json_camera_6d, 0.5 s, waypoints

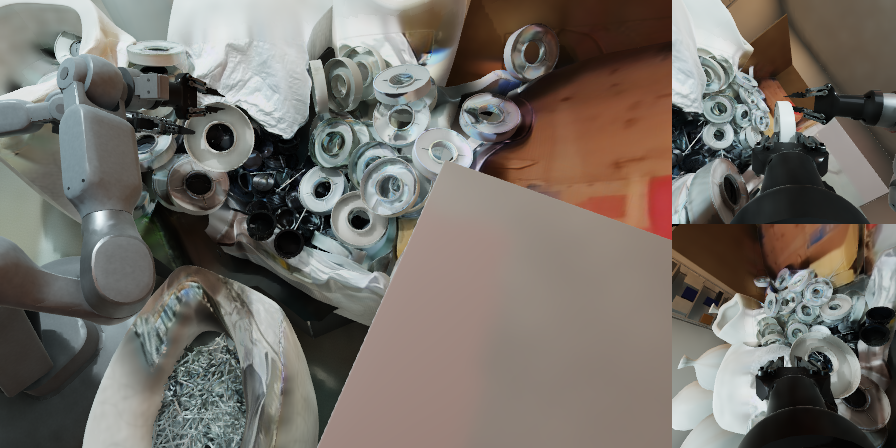R -257 -272 1004, 53 -11 84, -7 98 18, 25. L -324 -208 1016, 98 18 -3, -5 15 -99, 34. Camera 1119, 0 -45 -89
{"right": {"position": [-0.257, -0.272, 1.004], "rotation": [0.848, 0.153, -0.508, -0.073, 0.982, 0.175], "gripper": 0.025}, "left": {"position": [-0.324, -0.208, 1.016], "rotation": [0.175, -0.973, -0.153, -0.055, 0.146, -0.988], "gripper": 0.034}}

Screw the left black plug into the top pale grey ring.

{"right": {"position": [-0.229, -0.229, 0.949], "rotation": [0.826, -0.378, -0.418, 0.456, 0.884, 0.104], "gripper": 0.026}, "left": {"position": [-0.324, -0.209, 1.016], "rotation": [0.174, -0.973, -0.154, -0.054, 0.147, -0.988], "gripper": 0.000}}
